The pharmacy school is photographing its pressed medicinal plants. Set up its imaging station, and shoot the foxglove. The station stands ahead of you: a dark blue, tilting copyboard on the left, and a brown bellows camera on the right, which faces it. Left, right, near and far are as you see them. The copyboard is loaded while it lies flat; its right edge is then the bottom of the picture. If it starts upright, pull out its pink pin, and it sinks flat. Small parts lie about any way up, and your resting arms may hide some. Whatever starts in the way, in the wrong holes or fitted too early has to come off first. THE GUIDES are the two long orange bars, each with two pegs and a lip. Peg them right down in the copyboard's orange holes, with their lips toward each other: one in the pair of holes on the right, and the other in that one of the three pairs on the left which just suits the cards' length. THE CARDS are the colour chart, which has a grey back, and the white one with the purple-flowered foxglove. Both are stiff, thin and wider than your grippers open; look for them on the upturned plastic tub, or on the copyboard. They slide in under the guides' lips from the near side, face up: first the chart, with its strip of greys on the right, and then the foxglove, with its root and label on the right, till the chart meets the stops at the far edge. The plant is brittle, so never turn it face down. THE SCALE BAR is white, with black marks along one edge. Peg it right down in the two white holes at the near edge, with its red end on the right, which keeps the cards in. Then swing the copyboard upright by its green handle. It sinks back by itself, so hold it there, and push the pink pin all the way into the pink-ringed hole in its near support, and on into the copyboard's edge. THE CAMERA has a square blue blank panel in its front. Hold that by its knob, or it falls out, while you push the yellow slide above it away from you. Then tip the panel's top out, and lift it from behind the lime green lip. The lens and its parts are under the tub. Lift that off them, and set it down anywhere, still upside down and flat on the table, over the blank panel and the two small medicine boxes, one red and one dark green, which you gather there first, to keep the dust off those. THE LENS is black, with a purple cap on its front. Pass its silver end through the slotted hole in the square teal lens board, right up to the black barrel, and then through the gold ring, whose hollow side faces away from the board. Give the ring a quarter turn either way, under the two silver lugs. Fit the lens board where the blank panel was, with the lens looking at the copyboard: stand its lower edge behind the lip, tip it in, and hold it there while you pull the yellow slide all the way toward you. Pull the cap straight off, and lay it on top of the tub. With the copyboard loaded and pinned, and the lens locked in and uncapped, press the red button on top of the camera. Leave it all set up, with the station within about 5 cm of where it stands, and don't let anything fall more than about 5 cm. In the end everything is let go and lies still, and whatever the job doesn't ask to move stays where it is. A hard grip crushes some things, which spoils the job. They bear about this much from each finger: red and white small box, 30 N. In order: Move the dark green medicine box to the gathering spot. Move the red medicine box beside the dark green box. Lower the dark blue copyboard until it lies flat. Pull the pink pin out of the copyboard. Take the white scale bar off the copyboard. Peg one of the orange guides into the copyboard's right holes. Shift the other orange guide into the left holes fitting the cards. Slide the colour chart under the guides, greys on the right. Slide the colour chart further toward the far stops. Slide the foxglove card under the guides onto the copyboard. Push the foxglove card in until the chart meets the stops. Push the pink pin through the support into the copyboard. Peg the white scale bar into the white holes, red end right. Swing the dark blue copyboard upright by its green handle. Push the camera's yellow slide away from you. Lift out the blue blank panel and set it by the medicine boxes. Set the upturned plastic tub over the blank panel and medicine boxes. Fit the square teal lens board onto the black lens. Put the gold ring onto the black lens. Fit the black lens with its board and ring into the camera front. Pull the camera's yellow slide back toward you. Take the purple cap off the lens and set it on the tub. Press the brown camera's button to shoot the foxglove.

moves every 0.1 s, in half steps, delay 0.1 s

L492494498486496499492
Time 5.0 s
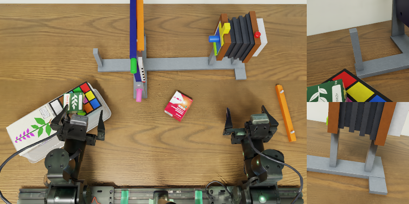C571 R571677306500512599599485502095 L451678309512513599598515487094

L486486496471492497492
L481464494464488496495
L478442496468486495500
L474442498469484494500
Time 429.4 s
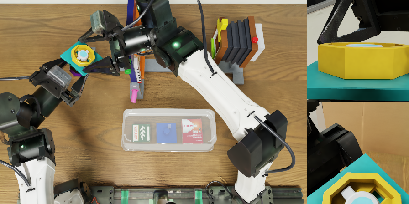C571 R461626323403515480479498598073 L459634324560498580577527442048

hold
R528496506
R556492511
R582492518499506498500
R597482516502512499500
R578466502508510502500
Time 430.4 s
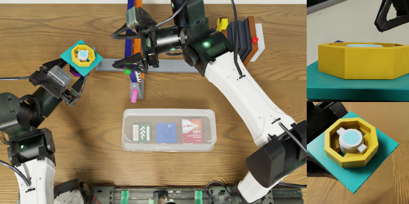C571 R480629328402519492493504600073 L459634324561498580577528442048

R578498527494552489500
R579500528494554489500
R580502532494556489461
R581502534494556489461
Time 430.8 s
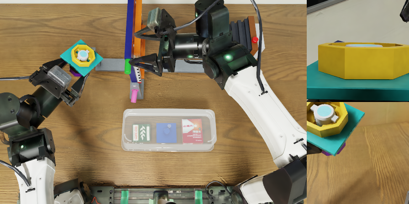C571 R492631331404525514516508598064 L459634324561498580577528442048

R575500530495552491481 L526500484505498504490
R567500528495546491500 L551500468508494511490
R562500523496544493500 L570502458514492518490
R548498518497532495500 L543510475512488514490
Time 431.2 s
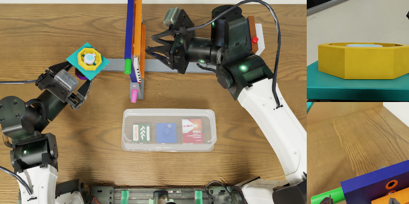C571 R501633334411530534539510592035 L466632320563498578575531441048

R549498515497532495500 L534528487508482514490
R554498516496534493500 L541538487504478516490
R562502514496538493500 L555542480504478520490
R566500517496540493500 L550532480512474523490
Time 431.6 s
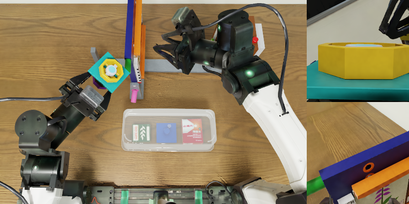C571 R507634336418534545551511585035 L478631313564497577571541443048

R566502517496540493500 L546534489513468525490
R566502517496540493500 L543540495511464526490
R568504516495542491500 L542556514509462529490
R569502515495542491500 L542562532512460530490
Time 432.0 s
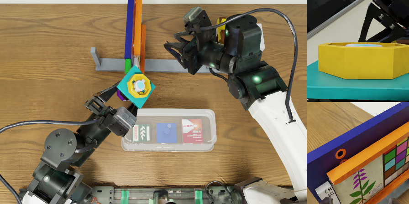C571 R514636338427538557565511575035 L492630305563494577568553449048

R569500515496542493500 L544570540511460533490
R570502517496542493500 L543582547508464536490
R569504515495542491500 L540582554510468536490
R571504514495542491500 L539580556510472536490
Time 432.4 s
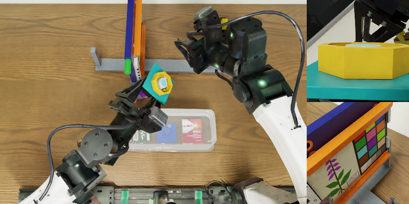C571 R522638341440543567577511563035 L503635310554493584567564462048

R571502514496542493500 L538584554509478534490
R573500513498542492500 L536580555509480534490
R572500512496542493500 L536576558508484532490
R574502511495542491500 L533572562507484530490
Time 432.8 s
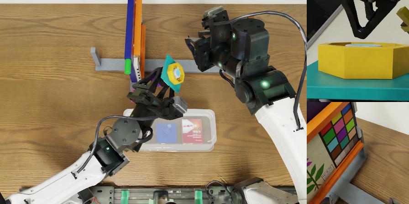C571 R530640343454548575587509548035 L511645320546494588561575473048

R574500511498542492500 L532554564510488524490
R573494513498542492500 L528542569511486521490
R558490507501532493500 L515530549508490516490
R559488509501532493500 L517534545507492517490
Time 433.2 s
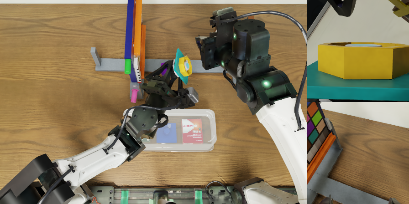C571 R537643345469553579594507533035 L518654330543495590553583480048

R563488512501534493500 L519532553510492515490
R568490513499538494500 L526540566509490518490
R568488518501542493500 L530552568507490521490
R570488521501542493500 L531550567509492520490
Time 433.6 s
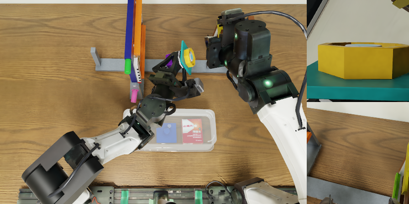C571 R544645346481556581598505519035 L521659340539493592548587486048

R571488523500544491500 L530546565510492519490
R560492532502534492500 L530548565510492519490
R544494540504524495500 L531550567509494520490
R533498546505516497500 L530548565509494520490
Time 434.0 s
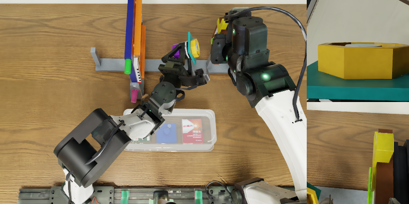C571 R551648349496559580600501504035 L527665352536491593541591493048

R525488534508512498500 L520534542506496515490
R520478521508510498500 L526528527507498512490
R517470511508508498500 L534522521506498511490
R516470509508508498500 L538526520505498509490
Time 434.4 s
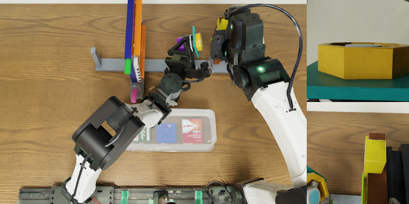C571 R552651353499560580600500501035 L531670360534490594535594497048

R516470509508508498500 L532532517503498510490
R516470509508508498500 L521530509500498509490
R514476506506506499500 L521524500498498505490
R511486503504504500500 L522518495
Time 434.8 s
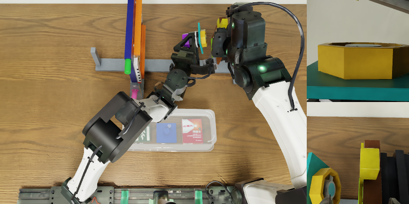C571 R553649354501558581600500499035 L535671364534489593532595500048

R505492502 L526520493
R501494502 L528526489
R500496500 L527528490496498505490
L527528490496498505490
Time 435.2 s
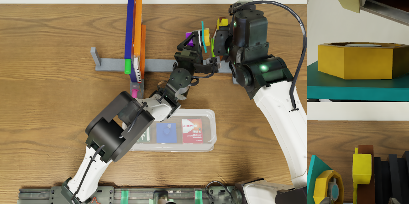C571 R555648354502557582600500498035 L538671364534488593532595500048

L520524491
L513524491
L509524491
L507524492
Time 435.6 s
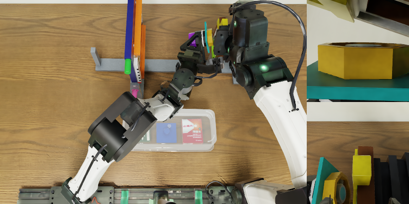C571 R555647354502557582600500498035 L540671364534488593532595500048

L509524491
L509524491
L507522492
L504514495
L499506498
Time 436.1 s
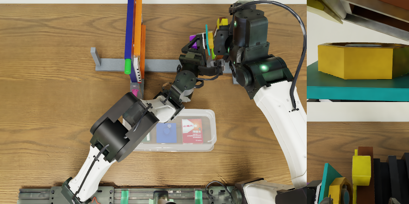C571 R555647354502557582600500497035 L541673363534490593531595499048

L498504501
hold
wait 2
L508502498502500499490
L515502499503500496490
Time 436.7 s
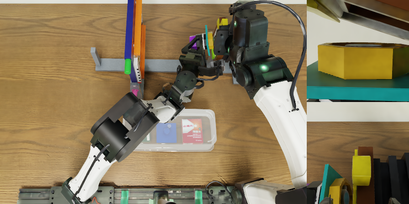C571 R555647354502557582600500497035 L541674363534490594531595499048

L521502498
L524494498505502493490
L518486500505500493490
L513486500506500494490
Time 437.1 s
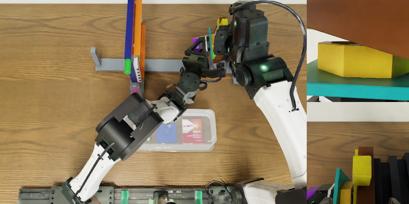C571 R555647354502557582600500498035 L543677363533490594531595499048

L514486497504502495490
L516486496504504495490
L518488495503504496490
L520492494504504498490
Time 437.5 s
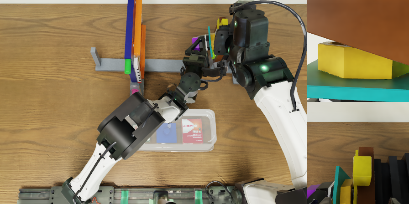C571 R554647354502557582600500498035 L543677364531489594531595501048

L520494494504506498490
L520498491504506498490
L522498490504508498490
L522502490503508501490
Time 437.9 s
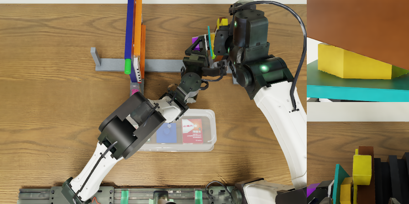C571 R554647354502557582600500498035 L543677365530489595531595501048

L522500490502508499490
L522496490504508498490
L521494489504508498490
L521492489504508498490
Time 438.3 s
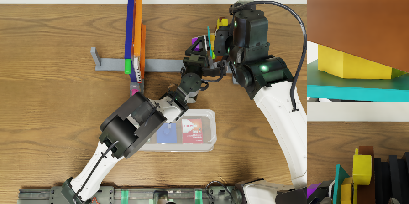C571 R554648354502557582600500498035 L543678365530489595530595501048

L521492489504510498490
L521492489504510498490
L521492489502510499490
L521492489502508499490
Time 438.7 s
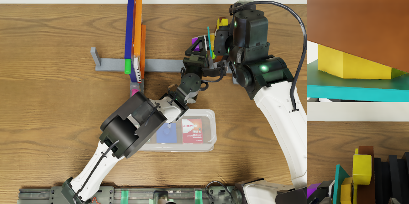C571 R554648354502557582600500498035 L543678365530489595530595502048

L521492489502508499490
L507494501502506499490
L498494508501504497490
L491494514501502497490
L490486515
L489478513502502495490
L487470514502502495490
L484462513502500492490
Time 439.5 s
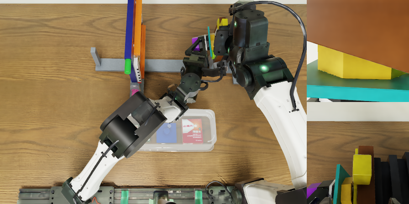C571 R554648354502557582600500498035 L543678365530489595530595502048

L484468513501500493490
L486472512501500493490
L486472512501500493490
L484472513502500495490
L486472512502500495490
L486472512502500495490
L486472512502500495490
L486472512502500495490
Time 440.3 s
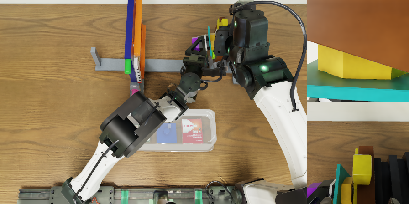C571 R554648354502557582600500498035 L544678365531489594530595502048

L485472510502498495490
L484472508502496495490
L486472508502496495490
L487474505503496494490
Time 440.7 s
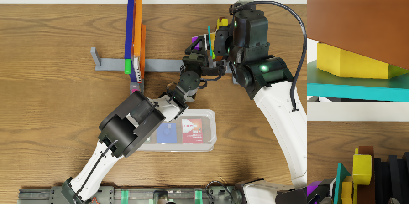C571 R554648354502557582600500498035 L544678366532489594530595500048

L490478503502496495490
L492490502
L492500502
L493508504
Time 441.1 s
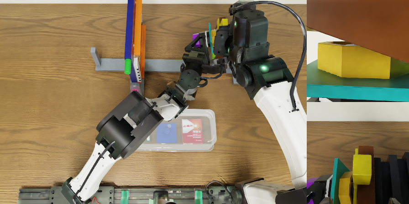C571 R554648354502557582600500498035 L543674365532487594533594501048

L493508504
L493508504
L493508504
L495508503
L495508503
L496508502
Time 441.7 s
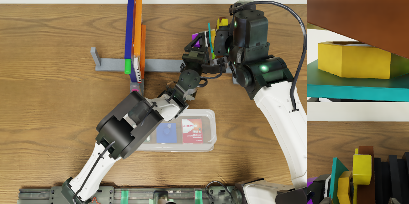C571 R554648354502557582600500498035 L543674366532487594534594502048

L498508501
L498508501
L498508501
L500508500
L500506500
L506506494501502502490
L513506491
L514506488
L518508486501504502490
L519508485
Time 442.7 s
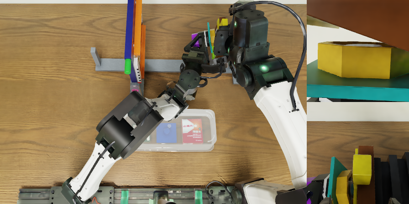C571 R555648354502557582600500498035 L543674366531487594534594502048

L521508484499506503490
L524510481499506503490
L529510478499508503490
L527510479499508503490
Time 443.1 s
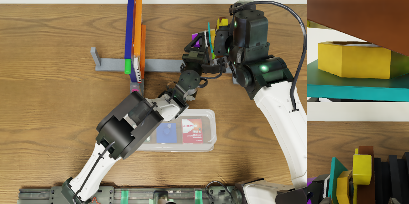C571 R555648354502557582600500498035 L543674365531487594534594502048

L524510481499506503490
L519510485499506503490
L518508486
L518508486
L518510486
L514510488
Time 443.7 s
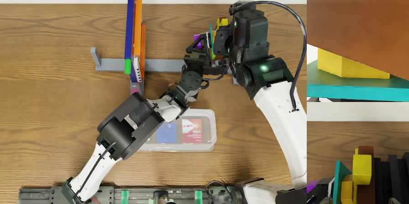C571 R555648354502557582600500498035 L545674364532487594534594502048

L510508493
L508508494
L508508494
L508514494
L509518495
L509522495497502504490
L509526495498502505490
L507530496497502506490
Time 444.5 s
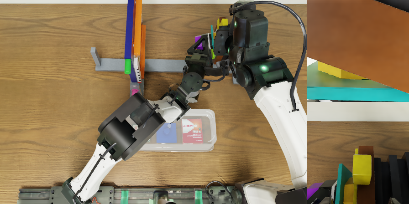C571 R555648354502557582600500498035 L546674363533487594534594502048

L503534501496502505490
L503532501496502505490
L503530501
L501526502
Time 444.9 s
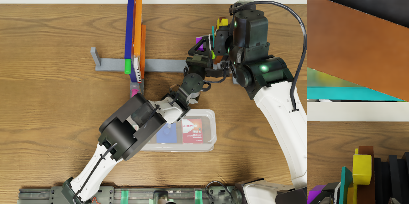C571 R555648354502557582600500498035 L546675363533487594533595501048

L503526501
L503526501
L501524502
L501516502
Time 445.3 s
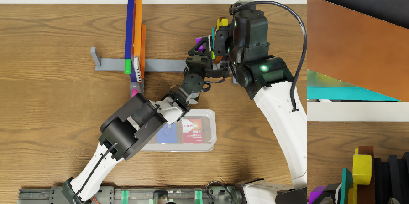C571 R555648354502557582600500498035 L546676363533488594532595501048

L500512500
L502510499
L504508500498500510490
L507504501501500520490
L509498500503500528490
L510494502504500532490
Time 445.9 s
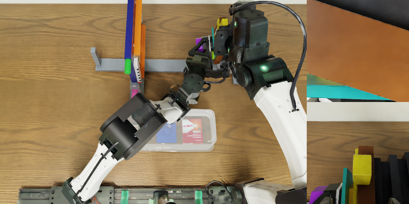C571 R555648354502557582600500498035 L546677363533489594529596501048

L511492499502500533490
L511492499501500531490
L512492496502500529490
L512492496502500529490
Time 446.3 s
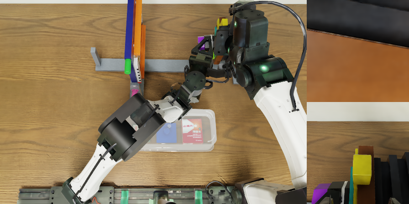C571 R555648354502557582600500498035 L547676363534492594517599502048

L513492495502500529490
L513492495502500529490
L512494496500500521490
L511494494499500514490
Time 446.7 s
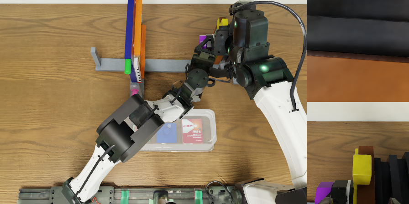C571 R555648354502557582600500498035 L548675364535495594506600503048

L509496495498502510490
L507496496499502507490
L509496495498502505490
L509498495498502505490
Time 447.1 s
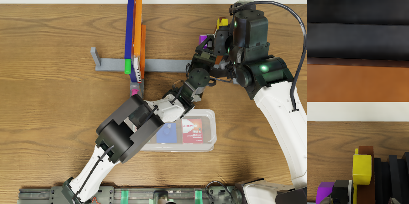C571 R555648354502557582600500498035 L548675364534496594503600503048

L509498495498502505490
L509498495498502505490
R500510516 L507498496498502505490
R500520530 L509498495498502505490
R502530538 L509500495498502505490
R500538534495502498500 L509500495498502505490
R498534530 L509500495498502505490
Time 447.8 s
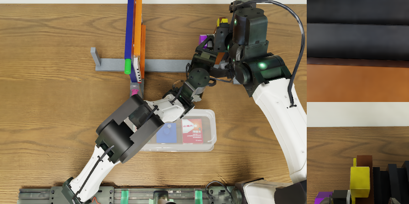C571 R555649357503555583600500497035 L548675364534496594503600503048

R496524527 L507500496498502505490
R498520526 L507500496498502505490
R501514522 L509500495498502505490
R501512522 L509500495498502505490
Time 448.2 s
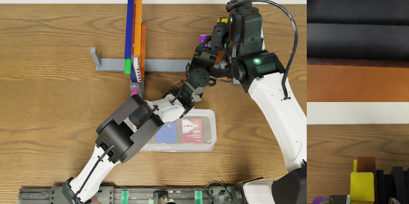C571 R555652360503557582600500496035 L548675364534496594503600503048

R500508525 L507500496498502505490
R498510526 L509500495498502505490
R499506523 L509500495498502505490
R497500520 L509500495499502507490
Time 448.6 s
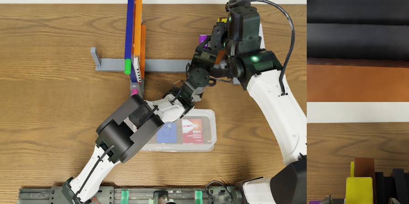C571 R555655362504557582600500496035 L548675364534496594503600503048

R497496515 L507500496498502508490
R495494516 L509500495498502505490
R495494516 L509498495498502505490
R494494514 L509500495498502505490
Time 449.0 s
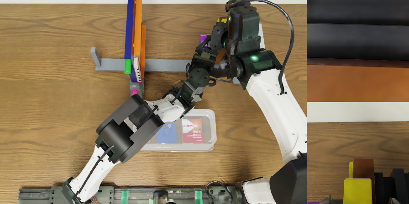C571 R555655362504557582600500496035 L548675364534496594503600503048

R497496511 L509500495498502505490
R498496505 L507500496498502505490
R499496503 L507500496498502505490
L509500495498502505490
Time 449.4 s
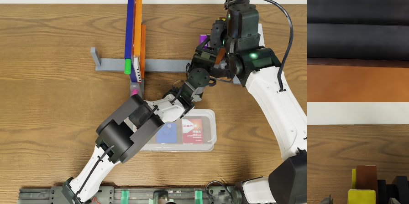C571 R555655364503557582600500496035 L548675364534496594503600503048

L507500496498502505490
L509500495498502505490
L507500496498502505490
R500500500498500501474 L509500495498502505490
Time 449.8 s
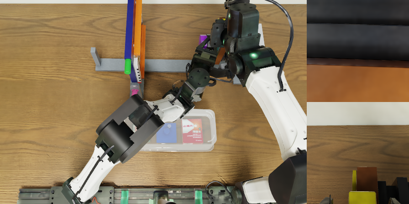C571 R555654364503557582600500497035 L548675364534496594503600503048

R500500500500500500474 L507500496498502505490
R500502500500500500488 L509500495498502505490
R499502498498500501494 L507500496498502505490
R499502498498500501494 L507498496
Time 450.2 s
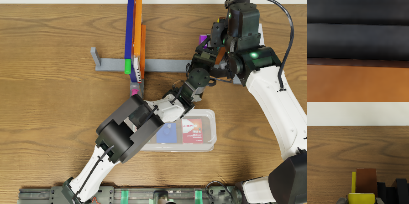C571 R555654364503557582600500497016 L548675364534496594503600503048

R500502500498500501494 L507498496
L507498496
L507498496
L507498496
L507498496
L507498496
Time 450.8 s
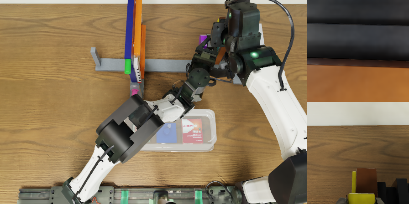C571 R555654364503557582600500497016 L548675364534496594503600503048

L507498496
L507498496
L509498495
R496506488 L507498496
R493510479 L507498496
R493510479 L507498496
R498516471 L507498496
R500518466 L507498496
R500518462 L509498495
R499516469 L507498496
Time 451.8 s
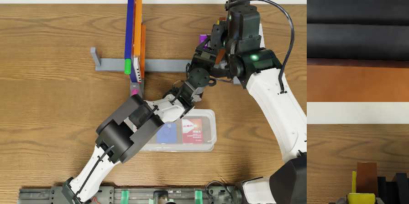C571 R555655363502557582600500497016 L548675364534496594503600503048

R500516470 L507498496
R499516469 L507498496
R499518464 L509498495
R500518466 L507498496
